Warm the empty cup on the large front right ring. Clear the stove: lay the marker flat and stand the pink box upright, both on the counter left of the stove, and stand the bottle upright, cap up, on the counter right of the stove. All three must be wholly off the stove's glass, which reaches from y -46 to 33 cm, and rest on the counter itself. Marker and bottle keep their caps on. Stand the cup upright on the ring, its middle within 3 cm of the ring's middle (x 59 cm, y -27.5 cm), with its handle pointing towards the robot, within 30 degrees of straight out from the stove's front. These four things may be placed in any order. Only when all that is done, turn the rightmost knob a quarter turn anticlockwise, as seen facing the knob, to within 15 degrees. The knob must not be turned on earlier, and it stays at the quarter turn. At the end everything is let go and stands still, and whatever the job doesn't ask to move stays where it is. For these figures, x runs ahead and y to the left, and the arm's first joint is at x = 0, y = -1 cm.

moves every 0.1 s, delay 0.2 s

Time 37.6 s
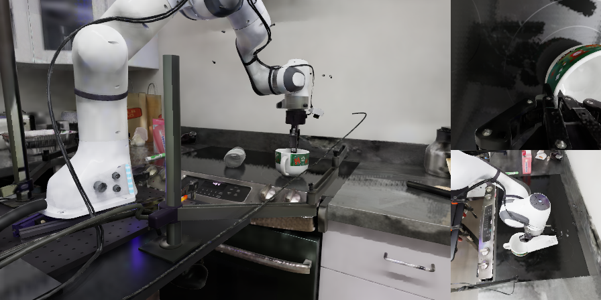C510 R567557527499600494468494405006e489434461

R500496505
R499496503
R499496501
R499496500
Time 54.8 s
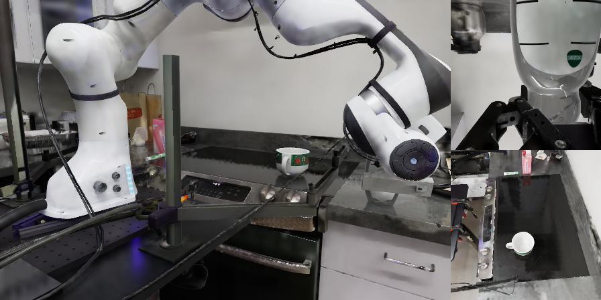C510 R608527445537505593407500537064e501442411

R499501500499500500512
R499502501
R499502501
hold
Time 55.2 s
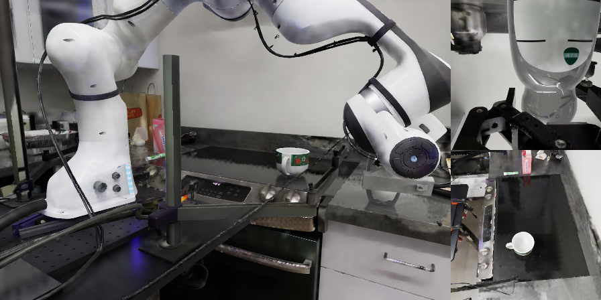C510 R609527445538505592407500538088e501442411

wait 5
R493498491
R485496482
R475493462498500500500
R467490446497501501500
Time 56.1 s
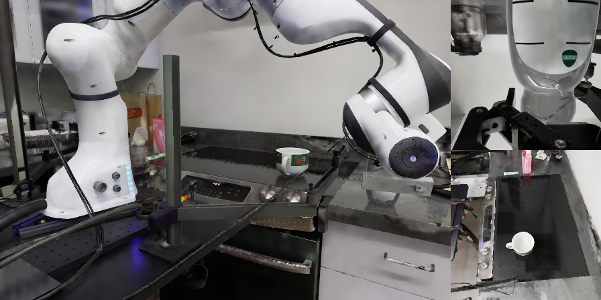C510 R608528444538506592408499538088e500441411

R460484444488504504500
R456480450480507508500
R452476471471513514460
R449472490466518519460
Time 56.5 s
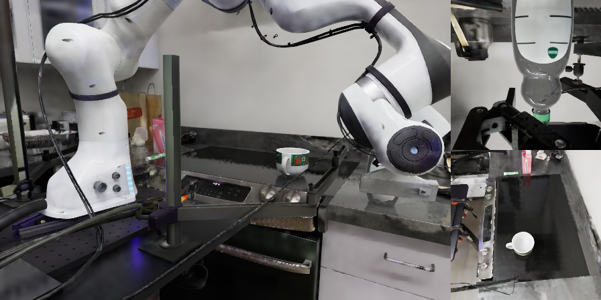C510 R601528429541515590409499541088e496434410

R443471510465523523460
R436473521467527525464
R431479525472532526473
R430485524477535526483
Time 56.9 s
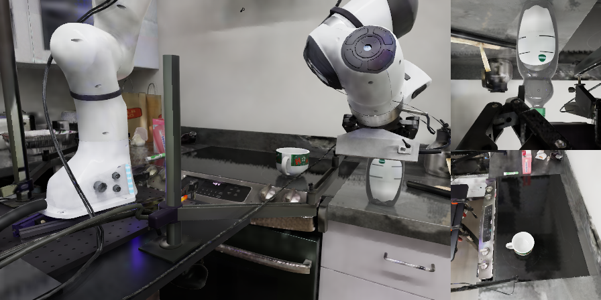C510 R591523421550552569419501558062e478413419

R437492520483534523492
R453495515489528517500
R464498510493524514500
R473499507495523512500
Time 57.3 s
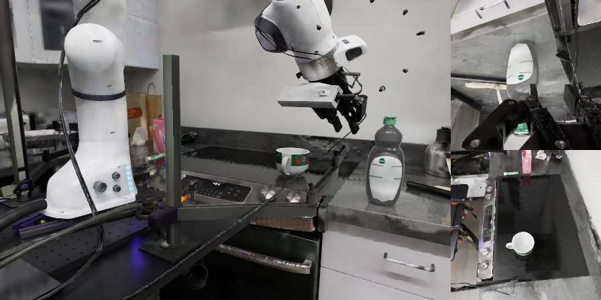C510 R574519428550579535443500582040e454399427

R478501505496522511500
R481500509497521510500
R485500511498518507500
R486500510499518507500
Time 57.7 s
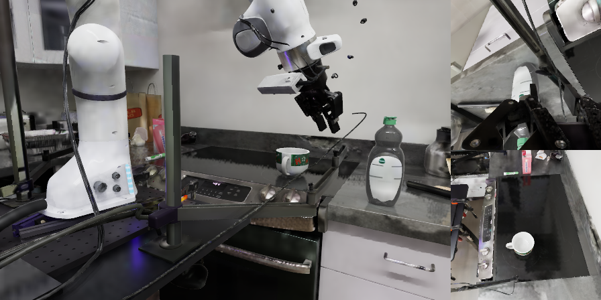C510 R565520430545588518462500593040e446396427

R485501507499520508500
R487501503499518507500
R484503505500522509500
R483504505500522510500
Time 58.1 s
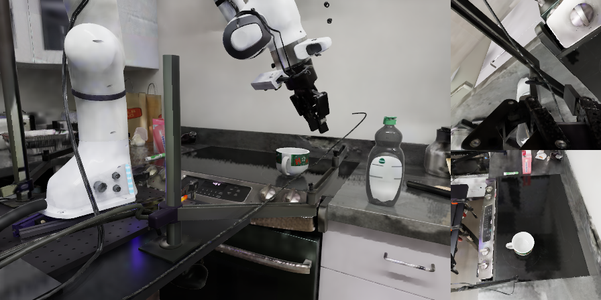C510 R560520434541591509479500598040e442396427

R478507508500529513500
R482505505499525511500
R479508508501532514500
R477510510502540517500
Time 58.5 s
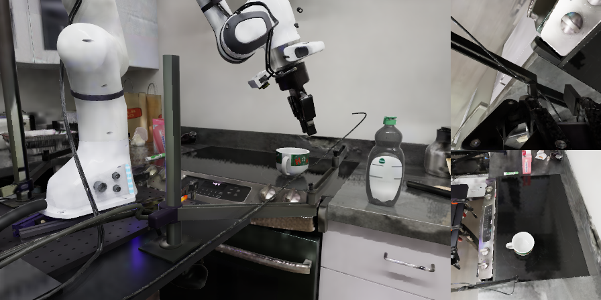C510 R554523438533594501500499600040e440395427

R477514512504547519500
R479516514505550519500
R485520513508552518500
R489525514511553518500
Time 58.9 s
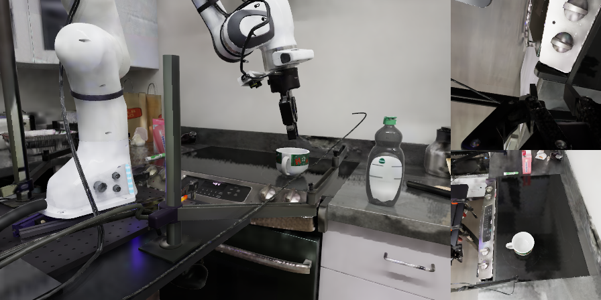C510 R545526442517598495538498593040e440395429

R495529514515554516500
R499531515516554515500
R504533512518554513500
R507534510519553512500
